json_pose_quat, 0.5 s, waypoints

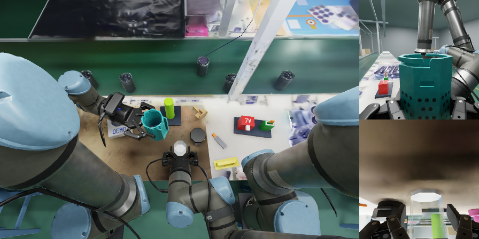R 258 10 30, 76 0 -65, 0 100 0, 72. L 294 88 194, -37 -93 1, -93 37 0, 69. Camera 72 7 749, 41 1 -91, 0 -100 -1
{"right": {"position": [0.258, 0.010, 0.030], "rotation": [0.420, 0.000, 0.907, 0.002], "gripper": 0.072}, "left": {"position": [0.294, 0.088, 0.194], "rotation": [0.591, 0.395, -0.581, 0.397], "gripper": 0.069}}

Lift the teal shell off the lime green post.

{"right": {"rotation": [0.421, -0.002, 0.907, -0.001]}, "left": {"rotation": [0.591, 0.394, -0.580, 0.397], "gripper": 0.029}}
